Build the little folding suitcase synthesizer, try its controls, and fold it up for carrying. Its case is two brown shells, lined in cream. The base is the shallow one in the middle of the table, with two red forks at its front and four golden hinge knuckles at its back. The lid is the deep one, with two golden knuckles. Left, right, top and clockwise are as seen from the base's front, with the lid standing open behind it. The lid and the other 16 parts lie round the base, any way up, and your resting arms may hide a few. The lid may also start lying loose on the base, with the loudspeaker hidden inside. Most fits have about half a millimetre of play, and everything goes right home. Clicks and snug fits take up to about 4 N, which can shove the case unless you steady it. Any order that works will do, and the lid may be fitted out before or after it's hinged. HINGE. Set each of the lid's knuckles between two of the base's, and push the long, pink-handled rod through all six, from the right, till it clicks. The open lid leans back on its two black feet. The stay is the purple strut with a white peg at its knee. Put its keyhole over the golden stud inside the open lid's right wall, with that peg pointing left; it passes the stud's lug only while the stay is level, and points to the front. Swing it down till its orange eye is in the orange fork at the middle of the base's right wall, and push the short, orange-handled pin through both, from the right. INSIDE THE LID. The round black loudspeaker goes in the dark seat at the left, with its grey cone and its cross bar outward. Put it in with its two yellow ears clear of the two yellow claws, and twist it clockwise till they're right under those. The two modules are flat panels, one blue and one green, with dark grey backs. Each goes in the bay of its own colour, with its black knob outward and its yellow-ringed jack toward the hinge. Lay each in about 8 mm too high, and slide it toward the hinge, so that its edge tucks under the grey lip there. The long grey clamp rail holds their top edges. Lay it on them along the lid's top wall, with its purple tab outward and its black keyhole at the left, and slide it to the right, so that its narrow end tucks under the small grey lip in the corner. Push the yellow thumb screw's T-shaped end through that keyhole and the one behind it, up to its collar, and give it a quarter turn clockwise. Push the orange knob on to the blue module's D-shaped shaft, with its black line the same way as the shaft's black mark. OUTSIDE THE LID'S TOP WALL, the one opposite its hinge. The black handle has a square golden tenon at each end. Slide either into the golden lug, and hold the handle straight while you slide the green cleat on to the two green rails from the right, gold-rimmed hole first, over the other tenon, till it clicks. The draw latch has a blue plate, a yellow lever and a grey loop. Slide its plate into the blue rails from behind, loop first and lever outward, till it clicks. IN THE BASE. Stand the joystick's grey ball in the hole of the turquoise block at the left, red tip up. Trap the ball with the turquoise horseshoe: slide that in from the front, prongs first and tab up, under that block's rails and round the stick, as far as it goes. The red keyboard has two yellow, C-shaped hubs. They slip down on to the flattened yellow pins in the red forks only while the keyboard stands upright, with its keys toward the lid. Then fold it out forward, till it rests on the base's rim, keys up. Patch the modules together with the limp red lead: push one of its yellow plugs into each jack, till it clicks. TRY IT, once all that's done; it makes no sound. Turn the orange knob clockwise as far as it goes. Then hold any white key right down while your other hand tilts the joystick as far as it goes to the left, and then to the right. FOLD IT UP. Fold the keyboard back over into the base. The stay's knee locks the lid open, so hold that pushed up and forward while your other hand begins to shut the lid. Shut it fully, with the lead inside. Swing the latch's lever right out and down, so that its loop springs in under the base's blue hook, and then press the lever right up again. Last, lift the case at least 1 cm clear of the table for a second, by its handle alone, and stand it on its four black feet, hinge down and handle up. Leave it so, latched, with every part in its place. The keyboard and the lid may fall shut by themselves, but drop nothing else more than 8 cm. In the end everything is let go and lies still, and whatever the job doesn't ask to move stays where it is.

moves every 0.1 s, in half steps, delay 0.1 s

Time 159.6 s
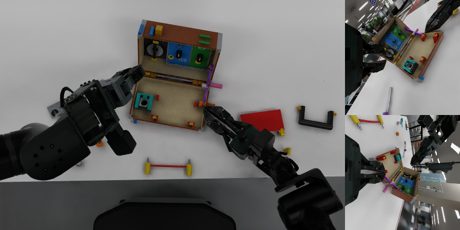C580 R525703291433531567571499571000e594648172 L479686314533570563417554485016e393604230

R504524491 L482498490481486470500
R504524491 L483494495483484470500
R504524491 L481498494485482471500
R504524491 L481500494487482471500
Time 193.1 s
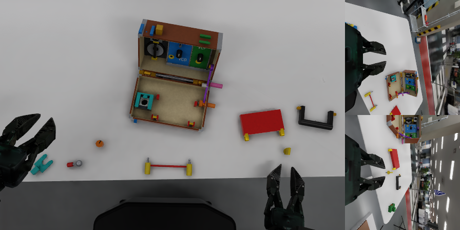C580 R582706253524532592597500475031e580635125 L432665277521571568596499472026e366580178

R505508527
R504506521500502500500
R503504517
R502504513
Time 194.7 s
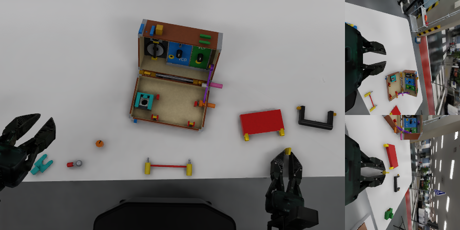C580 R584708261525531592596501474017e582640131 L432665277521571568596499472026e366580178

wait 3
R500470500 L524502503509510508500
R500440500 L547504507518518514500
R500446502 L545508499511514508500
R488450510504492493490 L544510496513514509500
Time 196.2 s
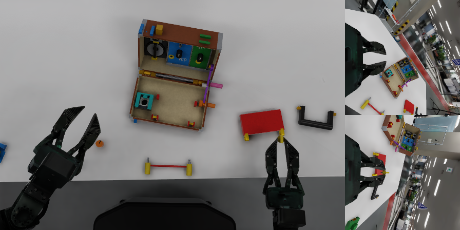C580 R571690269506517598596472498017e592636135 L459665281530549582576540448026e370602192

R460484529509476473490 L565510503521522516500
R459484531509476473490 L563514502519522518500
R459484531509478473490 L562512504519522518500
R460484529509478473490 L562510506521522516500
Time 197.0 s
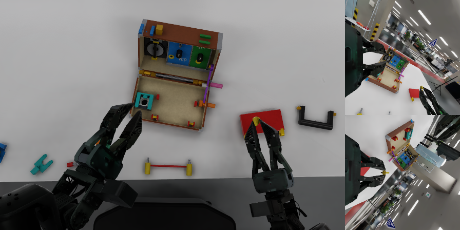C580 R554683281476507597573436522017e600638148 L485667284548531582543573447026e380620202

R461482531509478473490 L560510508521522518500
R462482529509478473490 L562512508521522518500
R460482529509476473490 L561510510523522519500
R461484531511476474490 L562510508523522519500
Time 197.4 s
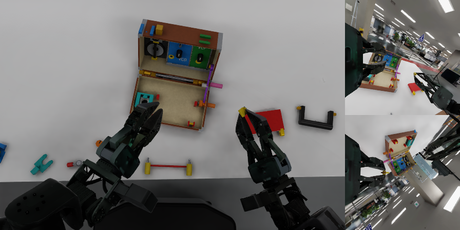C580 R547681286463507593557423528017e603638156 L496668285556526579526585454023e385623208

R461482531511476474490 L562508508523524517500
R462484529509476473490 L562508508523524517500
R459480531509476473490 L559508510523522519500e535510531
R462482529511478476490 L560506508521520518500e533510529
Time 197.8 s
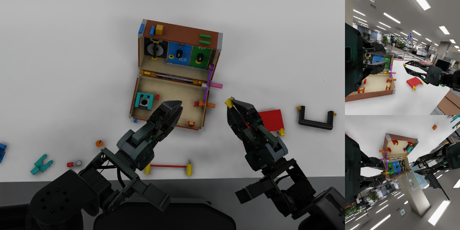C580 R537678292447510584532411531017e606637165 L510669287567520571506595468023e392625215

R476486520507488485490 L535506507514512511500
R480490517505488485490 L513502505505504503500
R473488515505484483490 L501502504
R478484520507486483490
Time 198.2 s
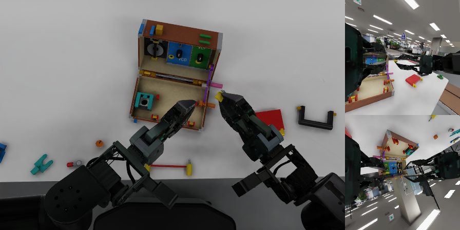C580 R532675295440513579517406529017e607637172 L515670287570519569500596473023e395626218

R487492514506492491490
R488494510504494493490
R486496509504492493490
R486490509504492493490
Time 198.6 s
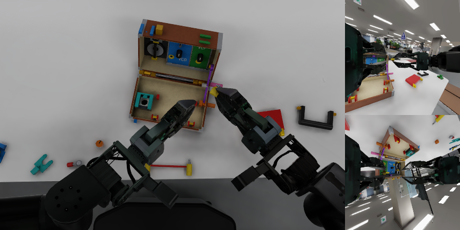C580 R529674297436515575509404527017e608636176 L515670287570519569500596473023e395626218

R490494510504494493490
R488494510504494493490
R486494509502492490490
R488494508503494495490
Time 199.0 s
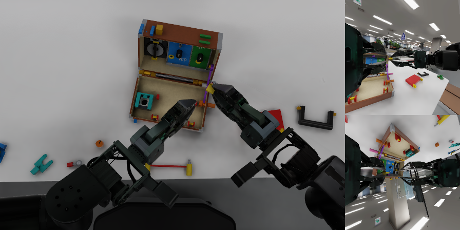C580 R527674299434518573503404526017e608636179 L515670287570519569500596473023e395626218

R495494505
hold
hold
hold
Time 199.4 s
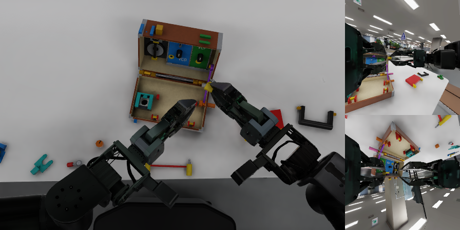C580 R526673300433518572501403525017e608636180 L515670287570519569500596473023e395626219

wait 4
L514504513500500502495
L526508523500502502495
L524504523
L518504522
L517504518
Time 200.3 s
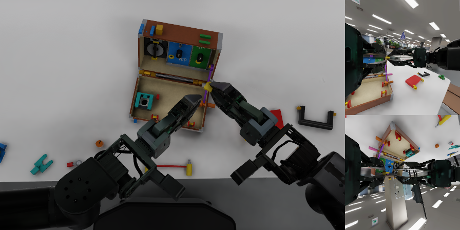C580 R526673300433518572501403525017e608636180 L519671291570520568499596473019e399627221

L515502515
L512502513
L509500508
L509500508
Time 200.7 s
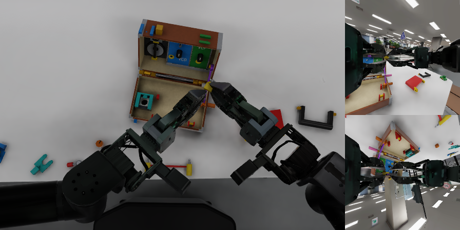C580 R526673300433518572501403525017e608636180 L522672294570520568499596473019e402628223

L511502508
L512502511
L509500508
L505498503500500500481
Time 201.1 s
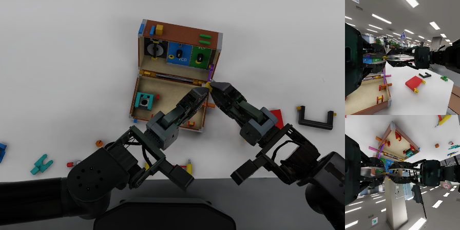C580 R526673300433518572501403525017e608636180 L523673296570520568499596473019e404629224

L502500500500500500481
L500500500500500500488
hold
hold
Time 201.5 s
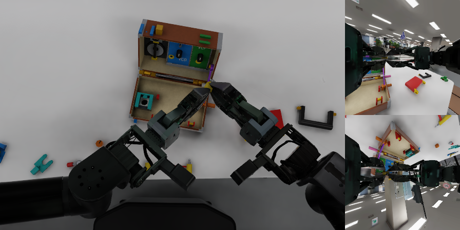C580 R526673300433518572501403525017e608636180 L524672296570520568499596473005e404629224

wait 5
R500500500500500500516
R500500500500500500516
R500500500500500500513
R500500500500500500506
hold
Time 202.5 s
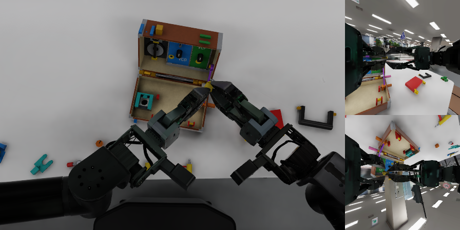C580 R526673300433518572501403525030e608636180 L524672296570520568499596473005e404629224

hold
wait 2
R521494478 L489500506494494489496
R541488457 L477502512488486477496
R536494464 L477504512491488484496
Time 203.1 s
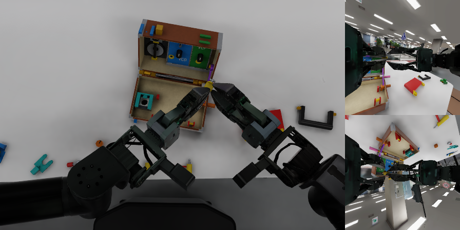C580 R528672297433517572502403525031e609634178 L523672296569518570505595471005e404630223

R522504472489504506495 L478504510489488482495
R518510471480506517495 L473500515487484473495
R510518482476508520495 L466506518485480471495
R499524494473508521500 L466504518485480471495
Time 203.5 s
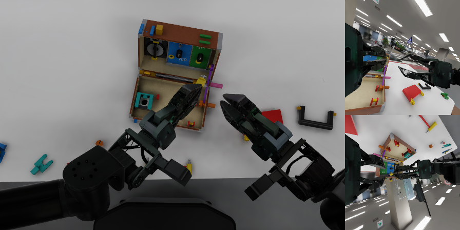C580 R533673291434520572512407536027e613631173 L517673299564512576528589463005e403634218

R492522498473510523493 L466504518485482471495
R494526499473510521493 L466504518485482471495
R494526499473508521489 L464506519485480471495
R494526499473510523492 L466504518485480471495
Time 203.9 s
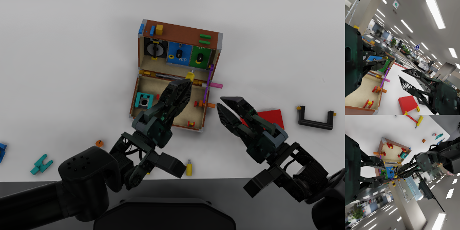C580 R531678291434523572529420552020e610633172 L510673303555508583551576459005e403638213

R496526499473510523490 L468504516485482471495
R492526498471508523493 L470502517485482471495
R494526501471510521493 L468504516485482471495
R494524501473510521500 L468502516486482469495e510524469
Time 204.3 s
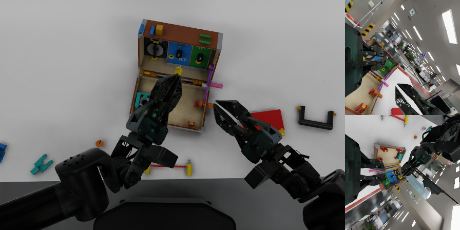C580 R530682291435526572544436563009e608636171 L504674306547506588569561460005e403641209

R492522498473510523500 L466504516484480468495e510524469
R494524499473510523500 L466504516483480470495
R494524499473510523496 L468502516485482471495
R496524499473510521500 L468502516485482471495
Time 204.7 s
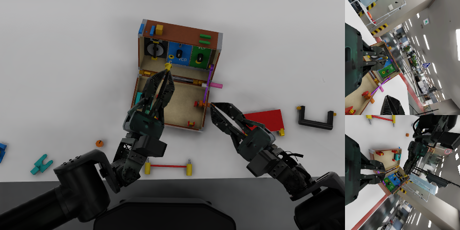C580 R528687290435529570559461571001e604640170 L497675309535508593586536465005e406645203

R494526499473510521500 L468504516485480471495
R494524499473508523500 L468502516486480469495
R494524501473508523500 L470504517486482469495
R497524504473510521500 L468504518485482471495
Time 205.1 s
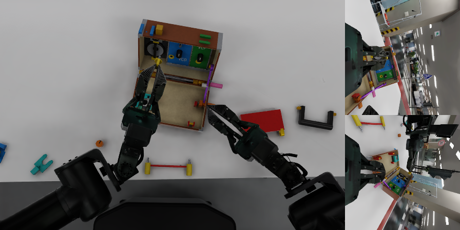C580 R526693290434533568568486572000e600643170 L491676312524512596596512474005e408648200

R498538502480508517500 L479508533490486478495
R500548502488504508500 L490510543494490487495
R500538500493502505500 L495510534495494493495
R500524500 L500502531
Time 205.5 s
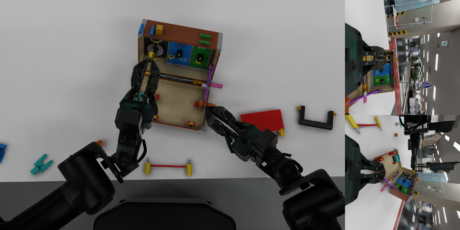C580 R526699290434534567571498570000e597645170 L488679317519515597598500481005e412650200

R502520500 L504502529e523506509
R502522500 L504502529e523506509
R500516500 L502504523
R500514500 L502504519
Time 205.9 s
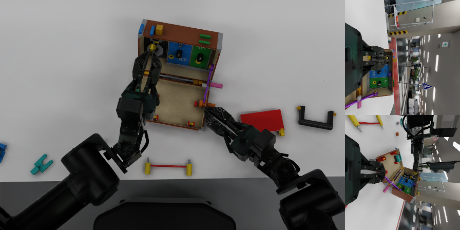C580 R526703290434534567571499570000e595647171 L489680323519515597598499481005e416651202

R500514500 L502498513
R502518498 L501494506
R503524496 L500496502
R503526496 L502496502
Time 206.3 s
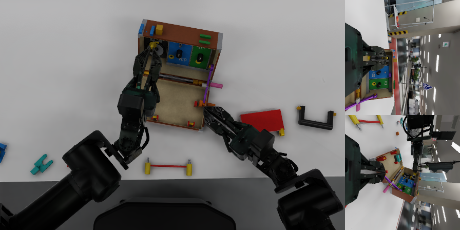C580 R525703291434532568571499570000e594648172 L489680324518515597598499482005e417651203

R505526495 L502496502
R506524491495502497500 L502496502
R506524491495502497500 L500496502
R506524491495500497500
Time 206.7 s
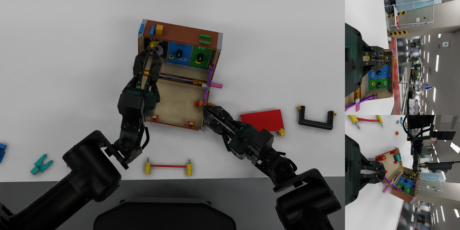C580 R525704292434531568571499570000e593648172 L489680324518515597598499482005e417651203

R506524491495500497500
R508524491495500497500
R508524489495500497500
R506524489495502497500
R506524491495502497500 L503502505
R506524491495500497500 L504504511
R508524489495500497500 L504504509
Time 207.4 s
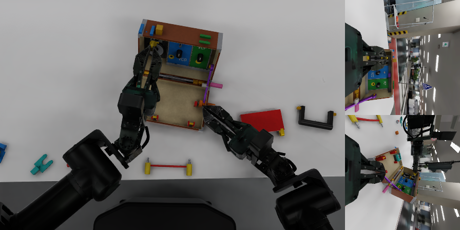C580 R525704292434531568572499570000e593648172 L489680325518515597598499482005e417651203

R508524489495500497500 L501502504
R508524489495500497500
R508524489495500497500
R506524489495500497500
R508524489495500497500
R508524491495500497500
R508524489495500497500
R508524489495500497500
R508524489495500497500
R508524489495500497500 L500502502
R508524489495500497500
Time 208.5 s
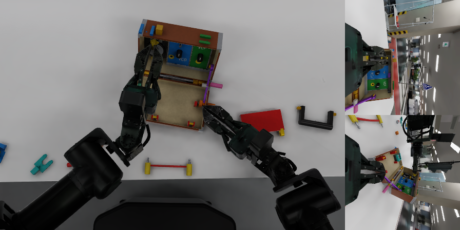C580 R525704292434531568571499570000e593648172 L490681326518515597598499482005e418651204

R508524489495500497500
R508524489495500497500
R508524489495500497500 L504504513
R508524489495500497500 L503506515
R508524489495500497500 L500504510
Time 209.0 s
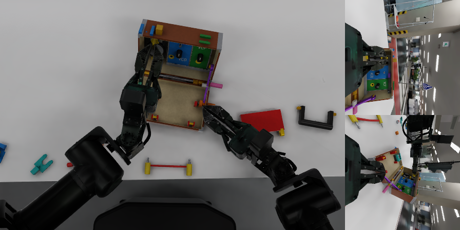C580 R525704292434531568571499570000e593648172 L490681327518515597598499482005e419651204

R508524489495500497500 L501504506
R508524489495500497500 L501504506
R508524489495500497500 L501504506
R508524489495500497500 L500504508
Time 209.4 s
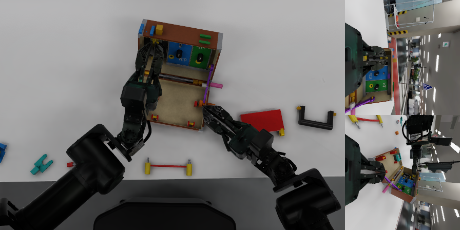C580 R525704292434531568571499570000e593648172 L490682329518515597598499482005e421651206

R508524489495500497500 L500504508
R508524489495500497500 L501504506
R508524489495500497500 L501502504
R508524489495500497500
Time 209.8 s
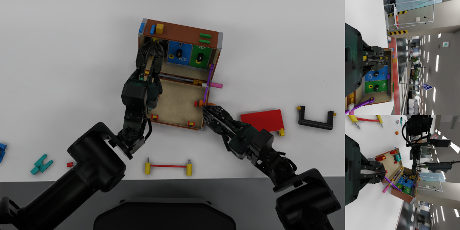C580 R525703292434531568571499570000e593648172 L490682330518515597598499482005e422651206

R508524489495500497500
R508524489495500497500
R508524489495500497500
R508524489495500497500
R508526489495502497500
R508526489495502497500
R508524489495500497500
R508524489495500497500
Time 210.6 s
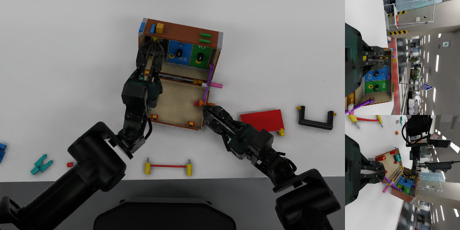C580 R525703292434530568571499570000e593648172 L491682330518515597598499482005e422651206

R508526489495500497500
R508526489495500497500
R508526491495500497500
R508526491495500497500
R508526489493502495500
R508526489493502495500
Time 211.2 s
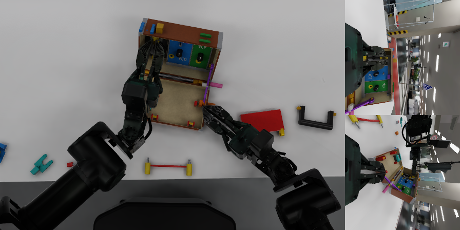C580 R525703292434531568571499570000e593648172 L491682330518515597598499482005e422651206

R508524489495500497500
R508524489495500497500
R508526489495500497500
R508526489495500497500
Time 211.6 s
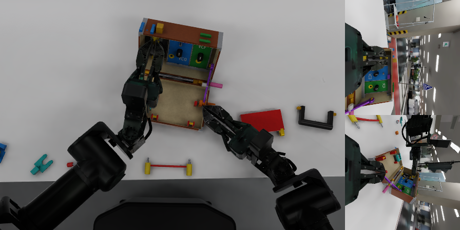C580 R525703292434531568571499570000e593648172 L491682330518515597598499482005e422651206

R508526489495500497500
R508526489495500497500
R508524489495500497500
R508526491495500497500
R508526491495500497500
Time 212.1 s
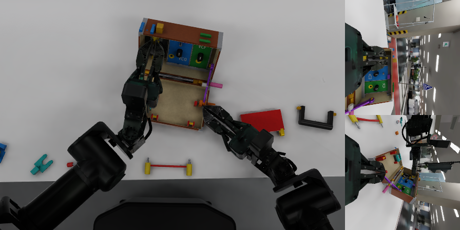C580 R525703292433531568571499570000e593648172 L491682330518515597598499482005e422651206

R508526489495502497500
R508526489493502496500
R508526489493502496500
R508524489495500497500
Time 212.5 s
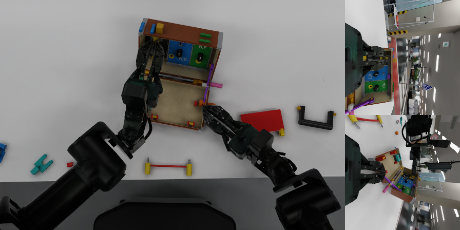C580 R525703292434531568571499570000e593648172 L491682330518515597598499482005e422651206

R508524489495500497500
R508526489495500497500
R508526489495500497500 L500500500503506515495
R508526489495500497500 L500500500505514527495
R508526489495500497500 L500498498506518534495
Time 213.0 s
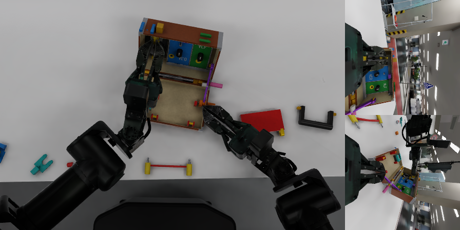C580 R525703292433530568571499570000e593648172 L491682330520515597598506479005e420650207

R508526489495502497500 L500498498508516534495
R508526491495502495500 L500498498508516534495
R508526491493500495500 L500500498508516534495
R508526489493500496500 L500498498506516534495
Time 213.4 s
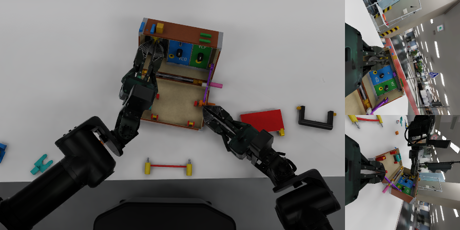C580 R525703292434531568571498570000e593648172 L491682330527516595590530469005e414646211

R508524489495500497500 L500500498506518534495
R508524489495502497500 L502500500508518534495
R508526489495502497500 L500500500508516534495
R508526489495500497500 L500500498506516534495
